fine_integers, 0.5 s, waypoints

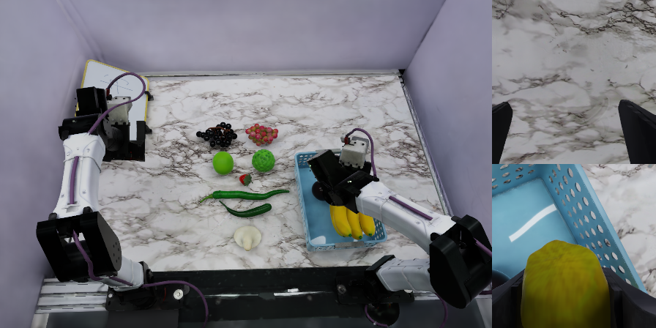R 277 -270 104, 64 -52 -56, -43 -85 29, 54. L 333 356 173, 45 -2 -89, -3 -100 1, 89. Camera -145 47 964, 49 -2 -87, -3 -100 0
27692,-26991,10368,23978,-3827,11113,5360,33260,35560,17309,30426,-382,7323,8919

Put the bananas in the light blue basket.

27641,-27794,8665,23187,-3406,10756,1333,33261,35552,17310,30418,-385,7323,8920
